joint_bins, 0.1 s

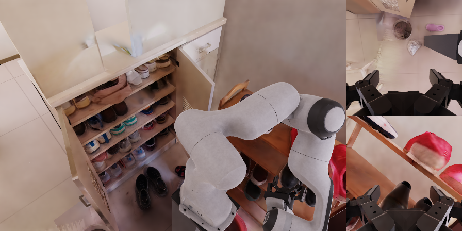R joints -104 75 -36 -135 131 49 105, -208 -669 -46, 31 -95 -2, -77 -27 57, 85. L joints 0 -40 1 -152 0 113 46, 337 305 314, 1 -1 -100, -100 2 -1, 85. Camera -192 0 862, 49 -45 -75, -68 -74 0

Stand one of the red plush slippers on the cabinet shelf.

130 129 125 128 128 125 116 255 128 128 128 128 128 128 128 255
